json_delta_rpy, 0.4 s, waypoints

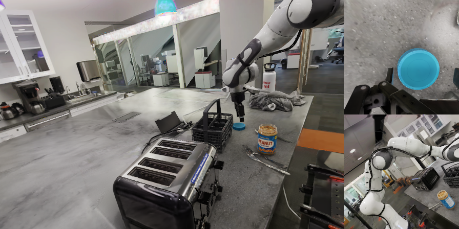R 551 -387 57, -11 0 -99, -50 86 5, 84. Camera 222 571 502, 62 -70 -35, -77 -62 -14

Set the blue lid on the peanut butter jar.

{"arm": {"position": {"x": 7.2, "y": 4.8, "z": 4.5}, "rotation": {"roll": 0.6, "pitch": -6.5, "yaw": 8.2}, "grip": 1.00}}
